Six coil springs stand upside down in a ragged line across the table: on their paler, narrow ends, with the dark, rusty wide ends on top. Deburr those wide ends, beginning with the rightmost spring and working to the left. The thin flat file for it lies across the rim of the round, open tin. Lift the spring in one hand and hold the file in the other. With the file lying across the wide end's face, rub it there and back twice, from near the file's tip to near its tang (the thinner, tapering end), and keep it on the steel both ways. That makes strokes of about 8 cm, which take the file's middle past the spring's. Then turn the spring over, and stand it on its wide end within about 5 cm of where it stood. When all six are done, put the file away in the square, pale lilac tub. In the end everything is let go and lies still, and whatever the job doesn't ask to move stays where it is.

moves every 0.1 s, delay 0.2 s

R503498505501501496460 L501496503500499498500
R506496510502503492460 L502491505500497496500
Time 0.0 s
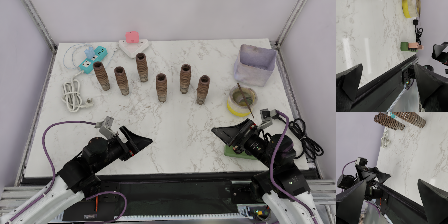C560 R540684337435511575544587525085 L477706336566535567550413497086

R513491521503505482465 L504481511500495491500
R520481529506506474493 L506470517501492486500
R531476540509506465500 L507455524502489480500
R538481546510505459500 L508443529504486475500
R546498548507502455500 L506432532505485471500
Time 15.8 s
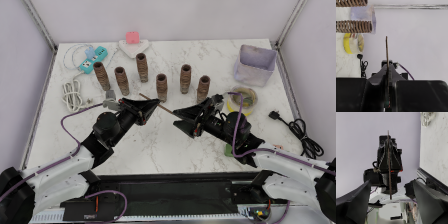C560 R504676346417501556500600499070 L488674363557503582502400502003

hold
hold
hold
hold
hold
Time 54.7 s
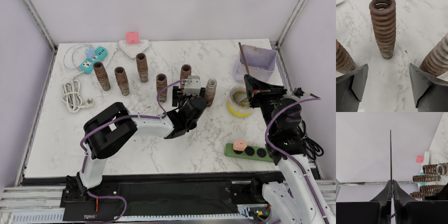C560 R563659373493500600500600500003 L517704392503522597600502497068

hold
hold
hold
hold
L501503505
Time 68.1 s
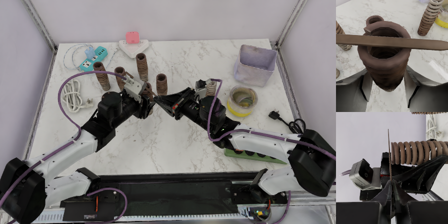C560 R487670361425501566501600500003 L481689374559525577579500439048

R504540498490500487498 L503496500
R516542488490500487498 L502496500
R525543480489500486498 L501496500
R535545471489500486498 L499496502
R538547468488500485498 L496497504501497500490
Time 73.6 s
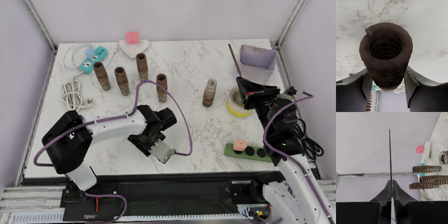C560 R556660372484500599500600500003 L468724347484598515437502423048

hold
hold
hold
L502500500
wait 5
L502502500
L502505500
L502511499
L501517499
L501521499
L503523500500499498490
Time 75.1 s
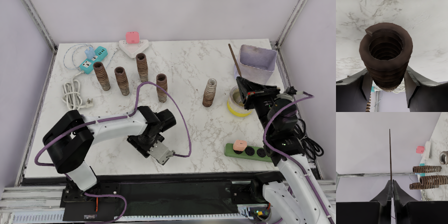C560 R556659372484500599500600500003 L466726346483597514436500423048

L504519501
L505516501500499497490
L505509501
L505505501
L504505501500500498529
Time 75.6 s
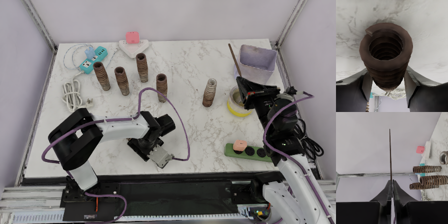C560 R556659372484500599500600500003 L466733345482598512436498423048

L504505501500500498529
L504504501500500498528
L502504499
L501504498
L500503498
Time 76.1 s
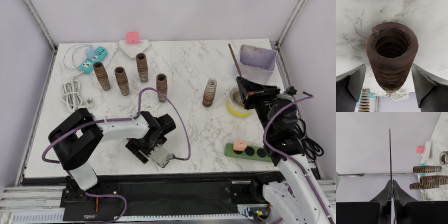C560 R556659372484500599500600500003 L467733346483598514436500423075

hold
L500488500
L500476500
L501462500500491499500
L503449502502482496500
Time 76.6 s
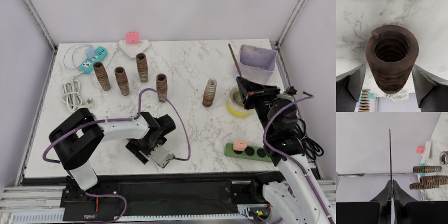C560 R556659372484500599500600500003 L466734346483598513436499423075

L504453503503463493500
L499465499502447491500
L494478496501435491500
L494485494500429491500
L497488493499426490500
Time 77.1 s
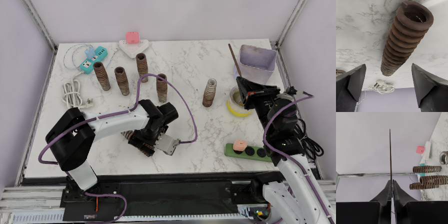C560 R556659372484500599500600500003 L468722348486598511462505408075

L500488494500424489500
L502488495500423489500
L504489497499423490500
L504491499497423492500
L504492502495423493500
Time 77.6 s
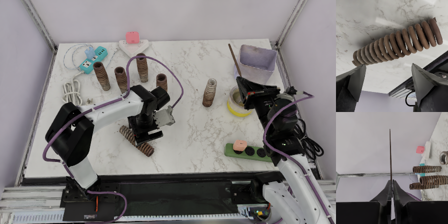C560 R556659372484500599500600500003 L466720347491600501545505411075

L502494504493424495500
L501496505490424496500
L501497506489424497500
L501497507488424498500
L500498506487425498500
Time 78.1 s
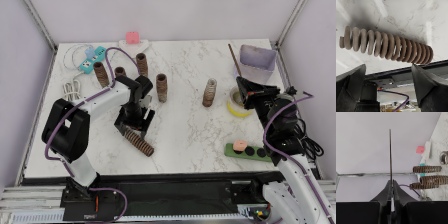C560 R556659372484500599500600500003 L464720348500600490598497479075

L499500504485425498500
L499501502487436498500
L502498504490446498500
L505494506496465498500
L506491507500478498500
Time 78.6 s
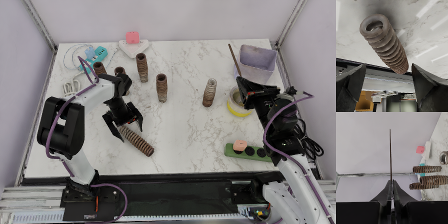C560 R556659372484500599500600500003 L461722349513597480581502559075

L505491506502488498500
L503492504502493498500
L502492503502495498500
L501492502502496498500
L500493502502497499500
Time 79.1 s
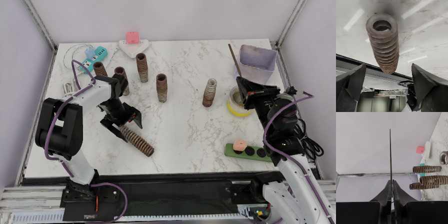C560 R556659372484500599500600500003 L462722350518596480566503575075

L500496501
hold
hold
hold
L502504496
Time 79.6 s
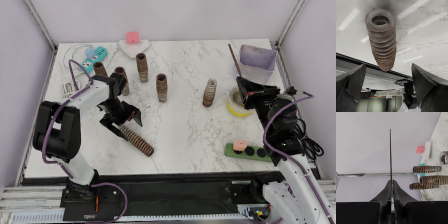C560 R556659372484500599500600500003 L462720351520597483564501577075

L504507494
L509515488
L515520485500502499500
L517523485
L517523489502502499500
L513522497504501499500
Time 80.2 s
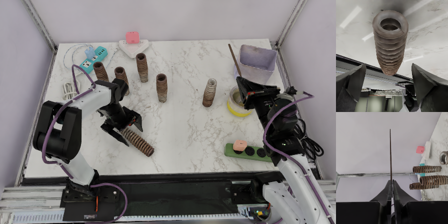C560 R556659372484500599500600500003 L463725346519596479563504577075

L510522502504500499500
L507519505503500499500
L505516505
L505512503
L504508501
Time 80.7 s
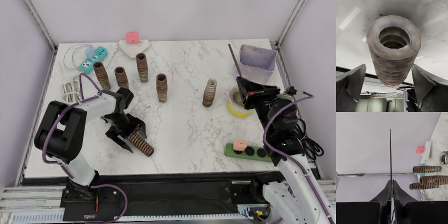C560 R556659372484500599500600500003 L466732344519596481563502577075

L503506500500502500460
L503505499500502500460
L503505499499502500460
L502505498499502500460
L502505498499502500460
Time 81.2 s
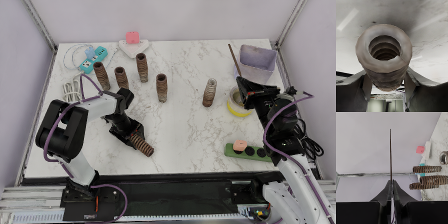C560 R556659372484500599500600500003 L467733345520596483563501578047

L502505498499502500460
L502505498
L502505497
L503495497
L504484497499501499490
L507463498500502499490
L509441500501502498490
L517430509510505500490
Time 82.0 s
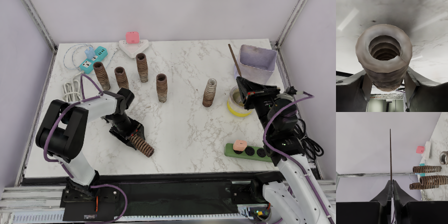C560 R556659372484500599500600500003 L467733344520596482564502577047

L522429514518508503490
L529444515526512509490
L532458519531513515490
L534467527537513517490
L536467537543512517490
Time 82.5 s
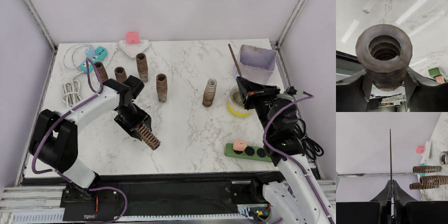C560 R556659372484500599500600500003 L476714347516599495572492568047

L537466544546511517490
L539464549549510516490
L541462552551510515490
L542458553552511514490
L542452554553511514490
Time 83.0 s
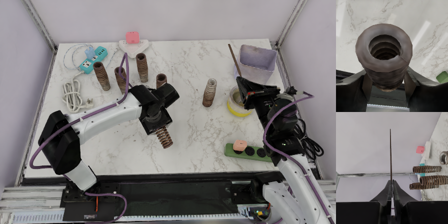C560 R556659372484500599500600500003 L490708352498594533589486544047

L544447555554512513490
L544443554555511512490
L545439553555511511490
L538440557551508509490
L530444559546505508490
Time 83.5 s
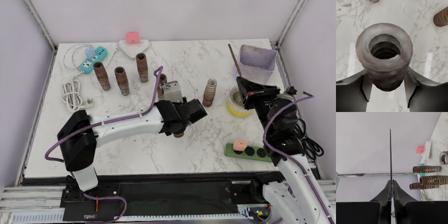C560 R556659372484500599500600500003 L506702362496568574598489515047

L516453566536500505490
L507457573529496501490
L500460578522493497490
L496462577518492495490
L501462572515495493490
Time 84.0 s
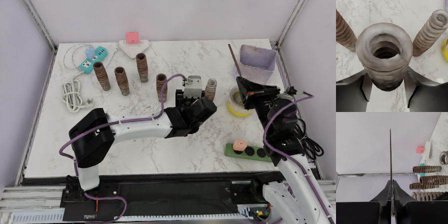C560 R556659372484500599500600500003 L517697380503538592600499497047

L509459569514498491490
L512457567514499489490
L512458565513499489490
L510465554513499490490
L509470545512499490490
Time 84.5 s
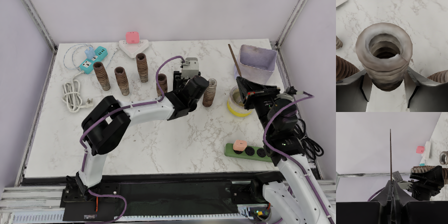C560 R556659372484500599500600500003 L514700403498534594600503501047

L508477531512499491490
L509479523512499490490
L509480519513498490490
L508482517513498489490
L505487516512497490490
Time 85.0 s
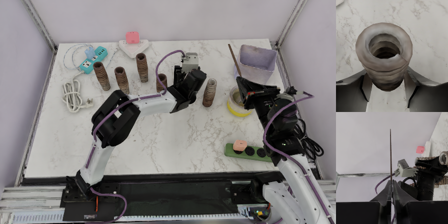C560 R556659372484500599500600500003 L515706413499534594600503500047

L503494514511497491490
L501495513510497493490
L501494512509497493490
L501486512509497493490
L501482511508497494490
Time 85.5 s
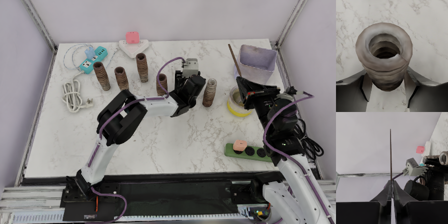C560 R556659372484500599500600500003 L516714414500533594600502499047

L499487509506498496490
L498492508505498498490
L497498506503498499490
L496503505502499501490
L495503505
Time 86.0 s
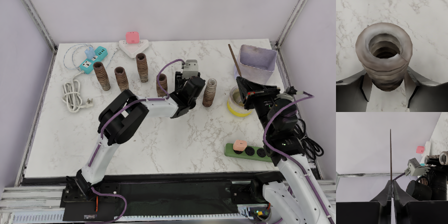C560 R556659372484500599500600500003 L516715414500532595600501499047

L496503505
L496502505501498501522
L496503505501498501522
L496503505501498501521
L496500505
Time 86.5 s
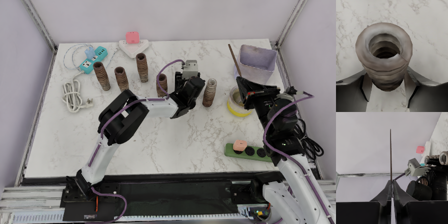C560 R556659372484500599500600500003 L516716414501531595600501499056

L496497505
L497493505
L498493505502499499500
L499491496
L500489488
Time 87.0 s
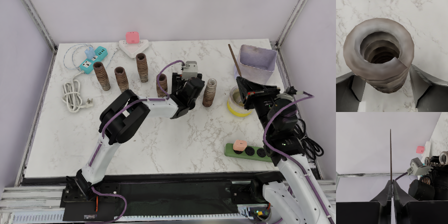C560 R556659372484500599500600500003 L516718414500532595600503499068

L500484467
L501476448
L504462433503499497500
L506452426505499495500
L498455429504499494500
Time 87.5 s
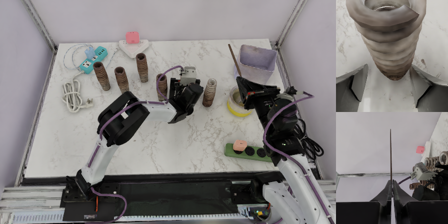C560 R556659372484500599500600500003 L513720407499534594600507499068

L487465433503499496500
L469476448502504498508
L455482460503510499508
L438485477504518498506
L435482489506526495500
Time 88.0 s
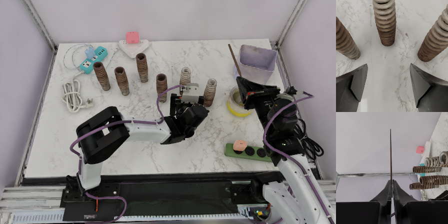C560 R556659372484500599500600500003 L512708381506531595600504493072

L439478500507531493500
L447477503508535492500
L480481509508532493500
L507489513507528495500
L527494508505523498500
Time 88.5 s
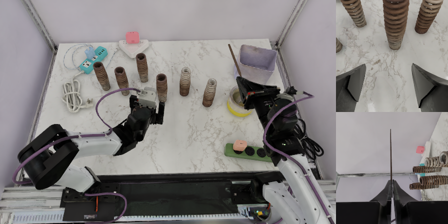C560 R556659372484500599500600500003 L479706379524528593597502475076

L527498500503517499500
L519487500504511497500
L514481502505507495500
L511482502504505495500
L509483502504504496500
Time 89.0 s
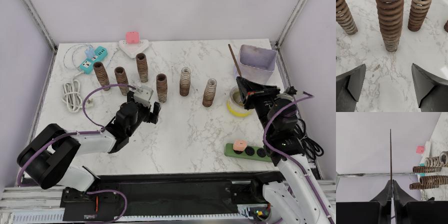C560 R556659372484500599500600500003 L481708381540528587590502457076

L508485502504503496500
L506487502503502497500
L503490501502501498500
L501494501
L500498500
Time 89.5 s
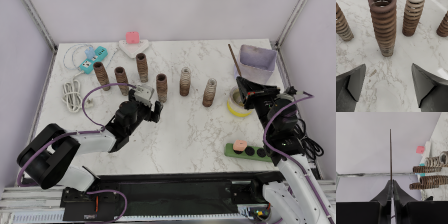C560 R556659372484500599500600500003 L484705381545524586589501454076

L499502500
L499504499
L499504499
L499504499
L499504499
L498504500
L499504500
L499504500
L499503500
L499503500
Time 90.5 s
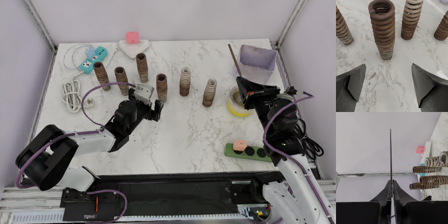C560 R556659372484500599500600500003 L484703381545522586589500453076

L499502500
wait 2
L502504506
L503506511
L508511525
L513511536
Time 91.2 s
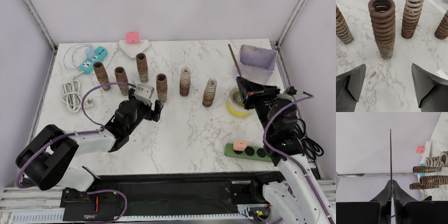C560 R556659372484500599500600500003 L484705382545524586589501454076

L518507541503501497500
L520503540504502497500
L521497535505502496500
L521494532506502496500
L517494525505502497500
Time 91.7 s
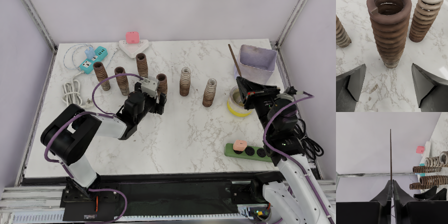C560 R556659372484500599500600500003 L487713394542528586590501456076

L513496519504502497500
L508495511503501498500
L505494506503501498500
L504494503503501498500
L503494502503501498500
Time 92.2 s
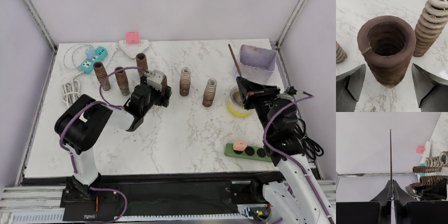C560 R556659372484500599500600500003 L492714402543526586589501455076

L503494502503501498500
L503495502502501498500
L503496501
L502497501
L502498501
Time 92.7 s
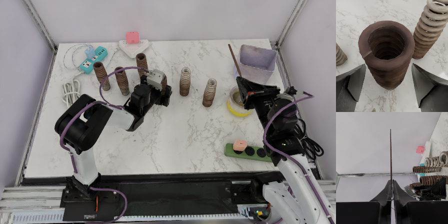C560 R556659372484500599500600500003 L492713403543524587589501455076

hold
hold
hold
hold
hold
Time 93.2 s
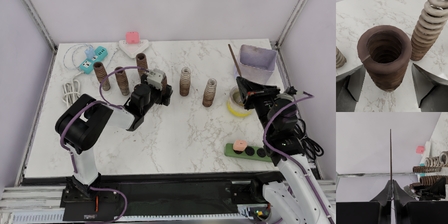C560 R556659372484500599500600500003 L493712403544523587589500454076

L499501500500500501460
L499501500500500501460
L499501499500500501460
L499501500500500500460
L499501500500500500460
L499501500500500500460
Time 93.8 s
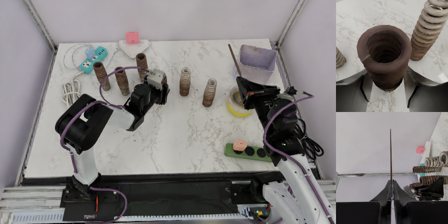C560 R556659372484500599500600500003 L493712403545523587589500454047

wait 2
L500492501502500499490
L501483502503500498490
L502468504505500497490
L503453505507500496490
L503436504508500495490
L502420504511500493490
L497411493512500491490
L491410481513500491490
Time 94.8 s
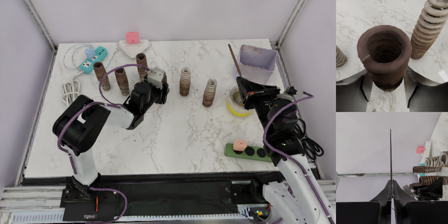C560 R556659372484500599500600500003 L493710403544526586589501454047

R495500498500498500498 L485430461509505494490
R489500496500495500498 L481453446504509498490
R473500492500489500498 L479479434499514501490
R459501488500483500498 L480495431496517504490
R446501484500477500498 L484501442496515503490
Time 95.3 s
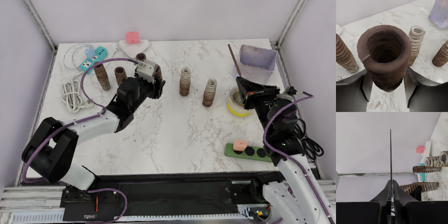C560 R556659371483500599500600500003 L488687393549516586587500451047

R442499482501475500498 L488503452496513503490
R441498482501475501498 L496501471498509501490
R441494481502475501498 L500501483499506500490
R441490480504475502498 L502498492500504499490
R442486480505475503498 L502494495502502498490
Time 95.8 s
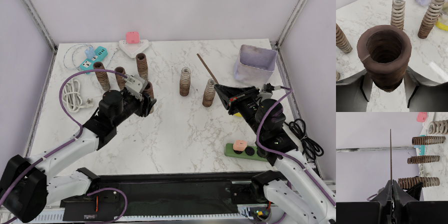C560 R536663366456504590501600497003 L482688375559524577579500439047

R445480479506476504498 L501490497503502498490
R448477479507478504498 L502489498504501497490
R456475478507483505498 L502488498504501497490
R463477477507488505498 L501489499504501497490
R471480477507493505498 L501490500504501498490
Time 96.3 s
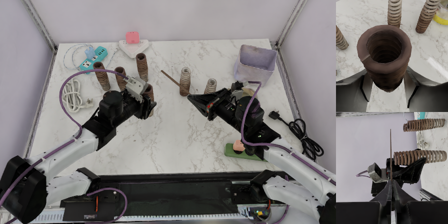C560 R514667359431507572504600494003 L482690374560527575578500437047

R477483479506497504498 L502493501503500498490
R485486486505501504498 L501496502
R490489492504503503498 L501498502
R496491499503505502498 L500499501
R500493503502505502498
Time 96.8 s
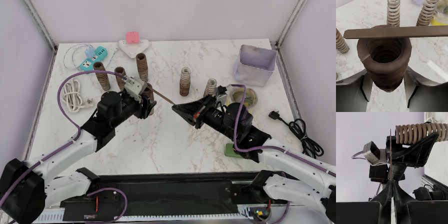C560 R503664348422503563502600498003 L482687373562523575577500437047

R501494504502504502498
R502494504502503501498
R501495502502502501498
R501495502
R501495501
